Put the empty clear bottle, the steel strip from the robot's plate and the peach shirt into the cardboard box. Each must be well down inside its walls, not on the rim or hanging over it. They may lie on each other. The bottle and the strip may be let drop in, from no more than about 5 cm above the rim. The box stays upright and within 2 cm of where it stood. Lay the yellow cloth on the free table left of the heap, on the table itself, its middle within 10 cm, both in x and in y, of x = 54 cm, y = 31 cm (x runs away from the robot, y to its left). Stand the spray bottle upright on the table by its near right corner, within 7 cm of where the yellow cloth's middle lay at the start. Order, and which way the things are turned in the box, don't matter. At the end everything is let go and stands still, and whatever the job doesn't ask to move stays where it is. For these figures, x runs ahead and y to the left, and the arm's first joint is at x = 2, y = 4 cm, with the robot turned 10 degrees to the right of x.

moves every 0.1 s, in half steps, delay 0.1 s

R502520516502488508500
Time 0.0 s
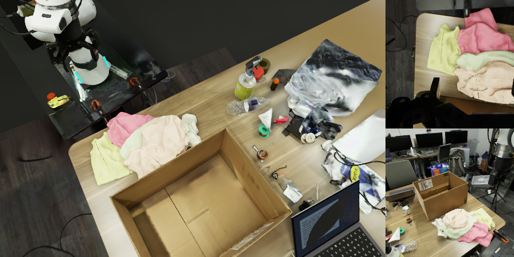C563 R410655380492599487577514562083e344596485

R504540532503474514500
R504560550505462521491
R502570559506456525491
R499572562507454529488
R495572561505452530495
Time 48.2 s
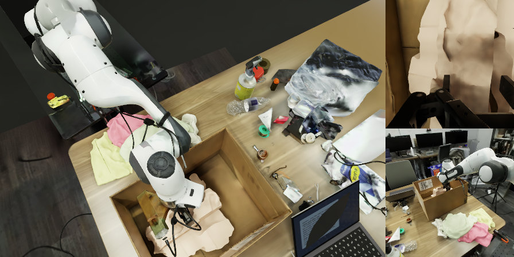C563 R493729280514597480448524582060e414630382

R498504500
hold
R498496499
R496496499
R496498501
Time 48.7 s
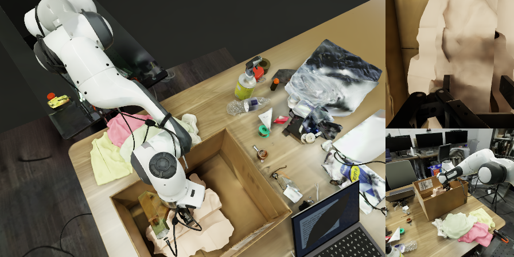C563 R494730280513597480448524582060e415631382

R496500501
R496500501
R496500501
R497500503
R497500503
R497500503
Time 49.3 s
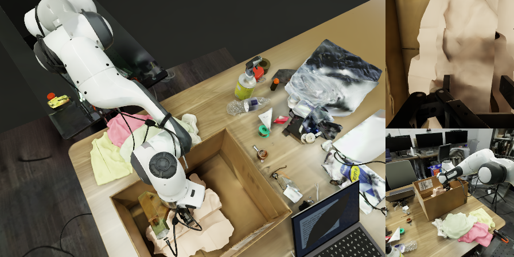C563 R494730280513597479448524582060e415631382

R497500503
hold
hold
hold
hold
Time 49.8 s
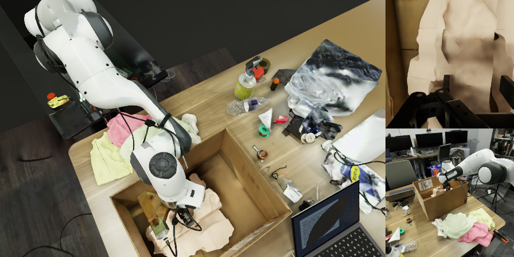C563 R493730280512597480448524582060e415631382

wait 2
R501472506
R502446508
R504420509
R503402512
R503396514
R504396516
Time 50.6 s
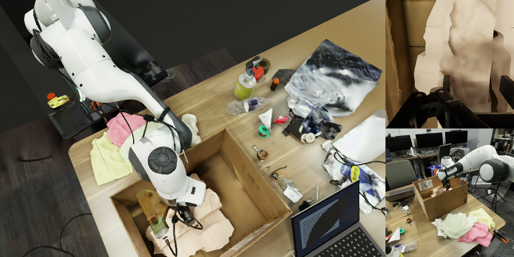C563 R494720280512597479448524582060e414627384

R504400516
R504404516
R507408519
R509408520
R516414533503500497500
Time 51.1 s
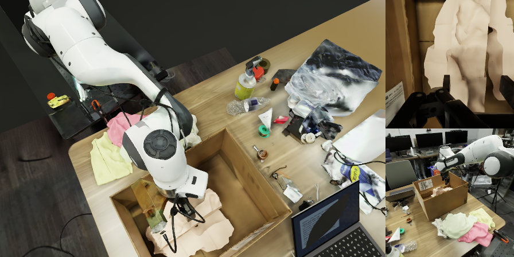C563 R494702282512597479448524582060e412619387

R524418546505502495500
R534434564507502494500
R540450579508504492500
R543472590510504491500
R541486599512504491500
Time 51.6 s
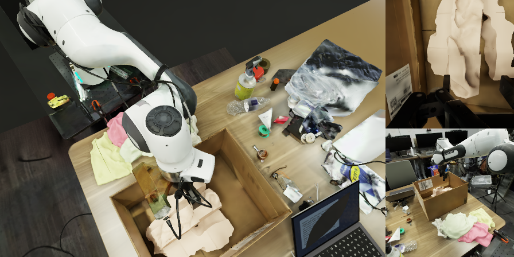C563 R498688289513597480449524583060e411612392

R538496602512504491506
R536498602510506491506
R537498600510506489505
R539496600507506488500
R541496597507506488500
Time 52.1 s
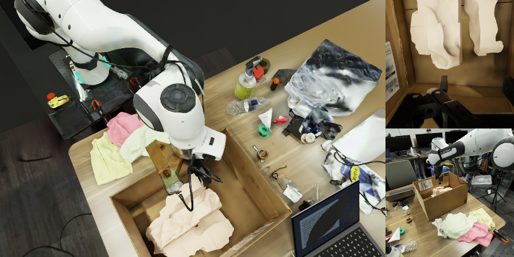C563 R505687305514598486451519585066e411607397

R540496595507506488500
R542496593507506488500
R542496593507506486500
R542496593507506486505
R541496591507506486505
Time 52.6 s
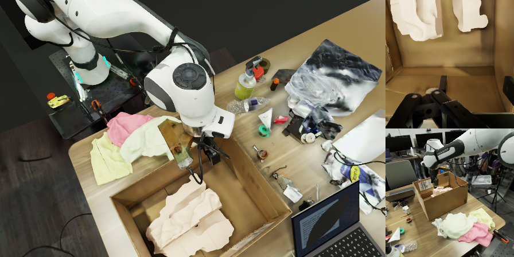C563 R513687323517598490455516588068e411601404

R541496591507506486505
R543494590507506486500
R543494590507506486500
R543494590507508486500
R543494588507508486500
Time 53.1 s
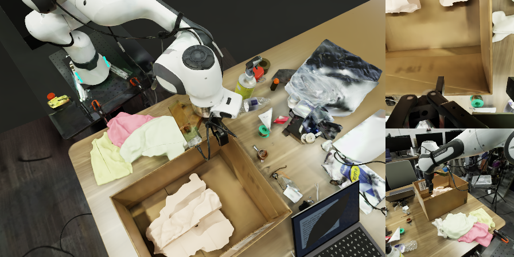C563 R520688340520598494458514589074e410598409

R543492588507508486500
R543494588509508485506
R541494589509508485506
R540498587509508485506
R540502587507508486500
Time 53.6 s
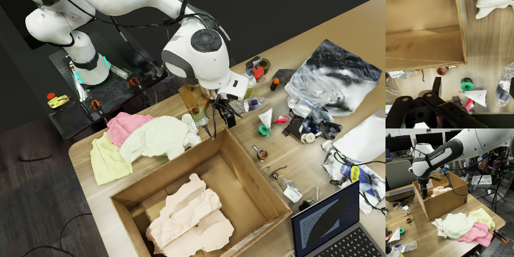C563 R527688356523597498461511591080e411595414

R538508587507508486500
R538512587509508485500
R536516586509508485500
R533520583509508485500
R530524581509508485500
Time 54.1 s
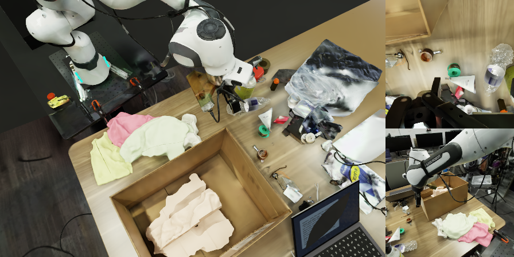C563 R534691373527596502464508593081e412594417

R530528579509508485500
R528534578509508487500
R525538576509510487500
R524546572509510487500
R525552568509510485500
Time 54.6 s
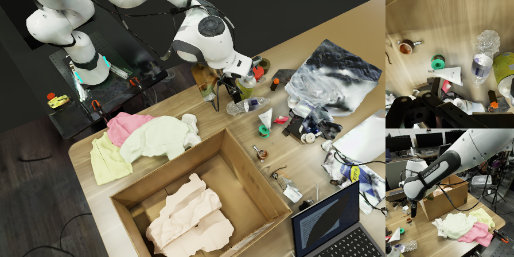C563 R538699389531595506467505594081e413594420

R524560564509508485500
R525564560509508485500
R526570553507508488500
R527574549507508488500
R527578543507508488500
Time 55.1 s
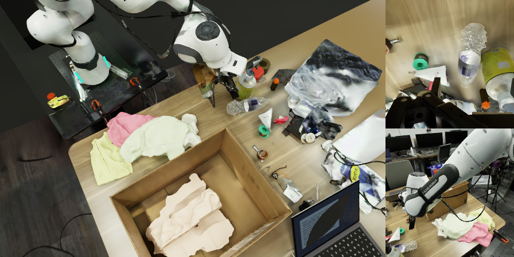C563 R539710401535593509470502595081e417596420

R530580538507508488500
R530584530506508490500
R531586525504508491500
R533588517504508491500
R533588508502506491500
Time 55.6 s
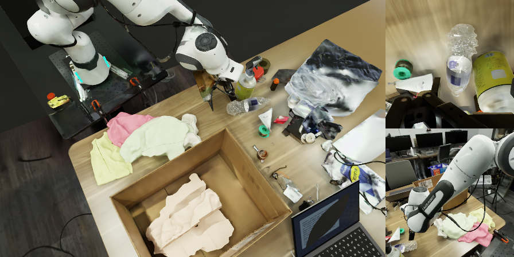C563 R541726410537592511472500596081e424602417

R530564497500506494500
R533558490499506494500
R536550487498504492500
R536546487498504492500
R534540487496504493500
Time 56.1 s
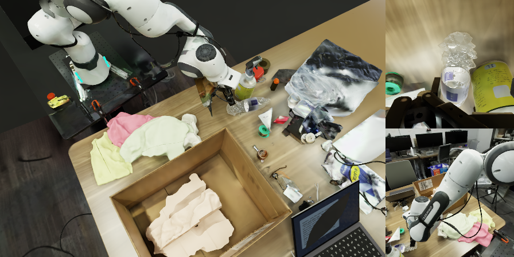C563 R542738412538592512473498596081e429609415

R531538484497502495500
R529532485497502495500
R529528485496502493500
R527526483494502493500
R527526483494502493500
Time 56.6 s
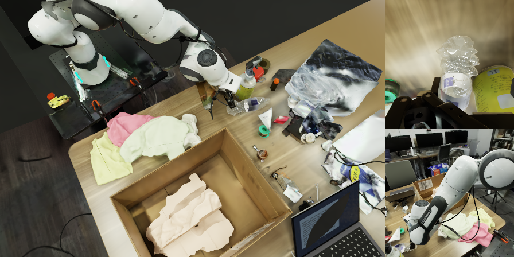C563 R544744413538592513474497596081e433614414

R525524484494502493500
R525524484494502493500
R522520482495500495500
R522514482495500495500
R522508482495500495500
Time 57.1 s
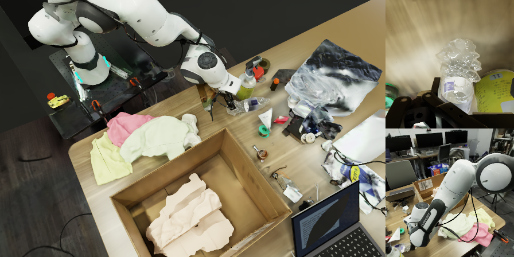C563 R545748413538592513474497597081e435616414

R520506483495500495500
R518504483495500495500
R517506484495500495500
R515506486495500495500
R512506491
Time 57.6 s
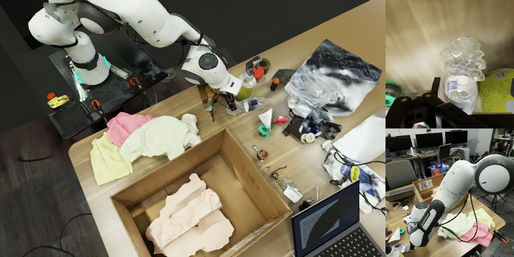C563 R546748412539591512475498597081e435617414

R507504496
hold
hold
hold
R498496499
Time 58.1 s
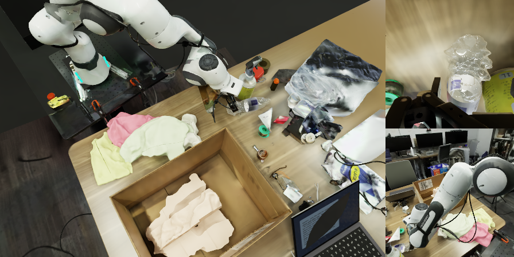C563 R548749411540591510474500597081e437619415

R496498499
R496498499
R496498501
R496498501
R496498501
R496498501
R506518500
R515538502
R524554504
R532566506
R537568507
R539566507
R533546502501500498460
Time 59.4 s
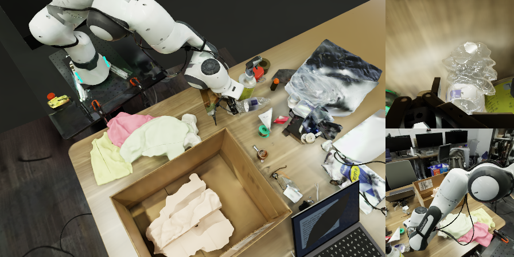C563 R549756412539591511474500597081e440624415

R527530500500500498460
R520514497500500498460
R516506498500500498460
R512504499500500498460
R509508502500498500460
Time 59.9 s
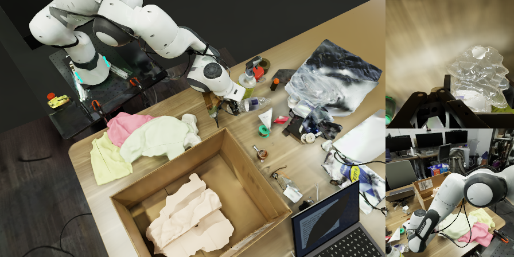C563 R552761412540591511475500597059e443629415

R507508502500498500460
R505506503500500500460
R502506501
R500506500
R498506500
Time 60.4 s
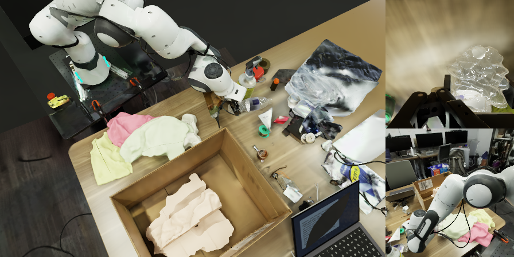C563 R554761412541591511474500597059e443629415

R498506500
R496486501
R496466501
R496438499
R496412499
R492390500
R486378503
R478376503
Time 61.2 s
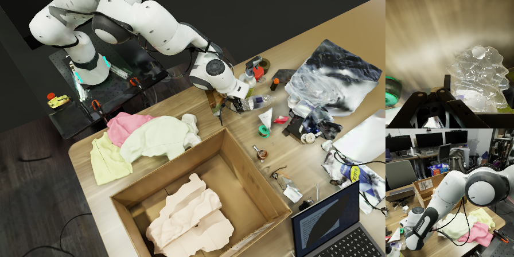C563 R557753411543590510474502596059e441626415

R472378503503500505490
R469382501503502505490
R467386498506502507490
R466416502506502507490
R465444507505502505490
